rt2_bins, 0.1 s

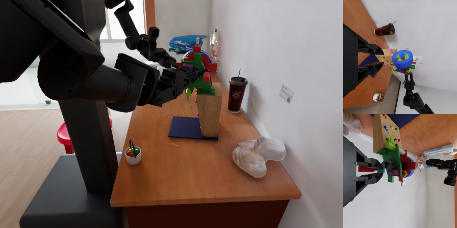R 413 -87 309, 67 75 -1, 1 1 100, 14. L 347 206 250, 59 -78 -21, -80 -60 0, 25. Camera 307 -780 552, 3 86 -51, 100 -4 -1

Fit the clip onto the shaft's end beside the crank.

0 128 128 127 128 128 131 237 128 128 128 128 128 128 185
